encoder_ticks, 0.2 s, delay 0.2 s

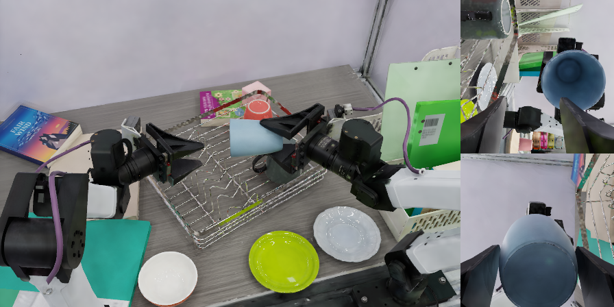R joints 27 60 21 37 -5 84, 291 -95 242, 84 54 -2, 3 -9 -100, 68. L joints -17 91 36 46 48 -81, 316 56 199, 43 -90 -9, -1 -11 99, 48. Camera -348 148 890, 67 -17 -72, -24 -97 0
2357,2728,2286,2474,1994,3009,68,1858,3079,2460,2573,2592,1132,48

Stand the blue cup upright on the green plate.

2357,2728,2286,2474,1994,3009,27,1825,3124,2455,2703,2544,1032,48
